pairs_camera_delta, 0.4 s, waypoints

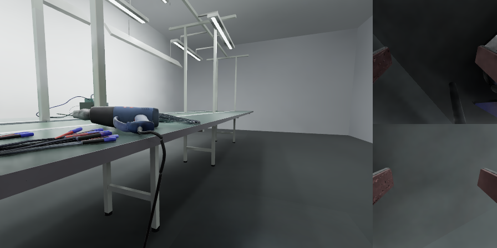R 417 471 327, -4 95 32, 79 -16 59, 94. L -183 558 344, -10 99 7, 60 12 -79, 94. Base. Head 0 4. Camera 70, 0 -100 -9

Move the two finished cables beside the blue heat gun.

R: position x=+0 y=+0 z=+0 | L: rotation rx=+0.0 ry=+0.0 rz=+0.0 | base forward=+7 left=-18 turn_left=-2.3
